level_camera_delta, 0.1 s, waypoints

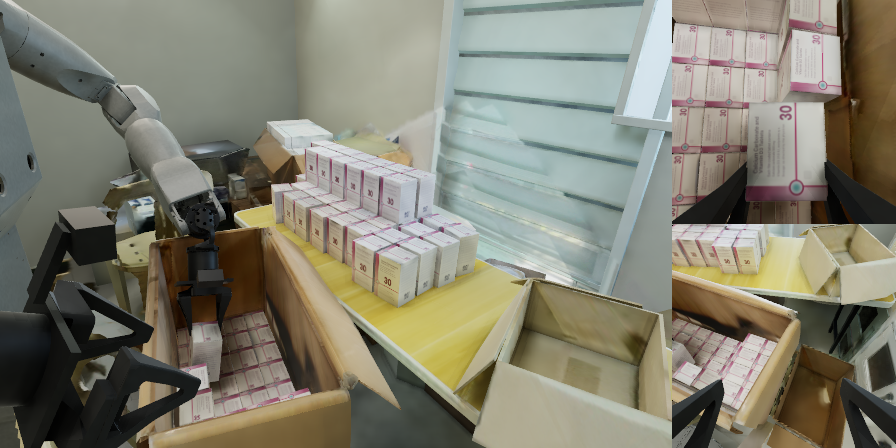R -144 238 263, 61 53 59, 69 1 -72, 89. L -248 499 635, 9 82 -56, -91 -17 -39, 48. Camera 457, 0 40 91, 100 0 0

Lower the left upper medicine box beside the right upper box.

R499500501499501500499 L494506491499500501495
